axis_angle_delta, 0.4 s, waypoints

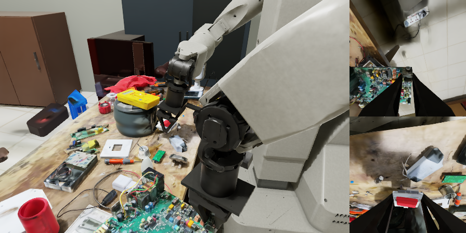R 427 133 52, 20 -6 -98, 27 96 -1, 56. L 287 507 88, 0 1 -100, -87 50 1, 22. Camera 323 773 451, 11 -86 -49, -99 -13 0

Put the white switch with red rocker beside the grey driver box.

right position: 3.1 4.2 -3.0; rotation: 0.07 0.00 -1.00 9.0; gripper: 5.1
left position: 0.0 0.0 0.0; gripper: 0.0
